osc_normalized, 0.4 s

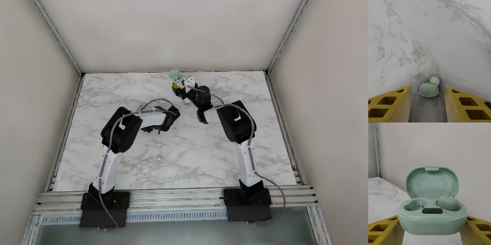R 542 -16 159, 79 61 5, 60 -79 14, 57. L 390 181 25, 47 70 -54, 83 -56 0, 33. Camera -147 -17 938, 50 -2 -87, -3 -100 1

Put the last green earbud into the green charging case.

[0.000, 0.000, 0.000, 0.000, 0.000, 0.000, 0.65, 0.016, 0.023, -0.033, 0.000, 0.000, 0.000, 0.27]
